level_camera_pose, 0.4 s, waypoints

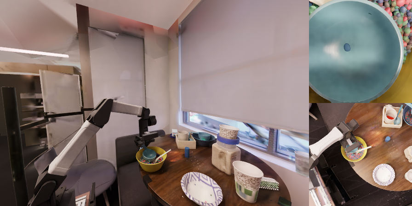R -91 344 637, 4 99 -9, -85 -1 -52, 51. Camera 401, 0 7 100, 100 2 0
R477586409504599491415499448051

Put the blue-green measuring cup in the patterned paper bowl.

R479586410506599492415501448010
